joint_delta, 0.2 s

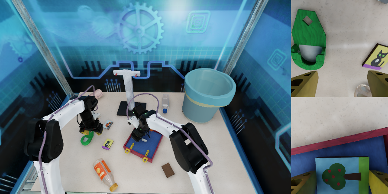R joints 35 126 95 -42 -5 -18, 386 -7 38, 18 26 -95, 81 -58 0, 61. L joints -5 121 97 -75 2 -4, 363 265 72, -16 0 -99, -2 -100 0, 62. Camera -42 -63 807, 69 3 -72, 2 -100 -1

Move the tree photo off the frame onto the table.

R497460527456501506460 L456504521483537341491
